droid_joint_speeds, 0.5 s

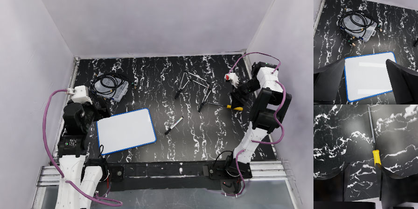R joints -21 114 92 -79 -32 -83, 334 -367 90, 5 53 -84, 87 -43 -22, 52. L joints 1 35 47 -35 1 -9, 239 294 249, 93 -2 -37, 5 -98 17, 88. Camera -176 30 968, 50 1 -87, -2 -100 -2

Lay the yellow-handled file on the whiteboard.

[-0.12, 0.02, -0.06, 0.12, 0.01, -0.29, 0.42, 0.00, 0.00, 0.00, 0.00, 0.00, 0.00, 0.00]
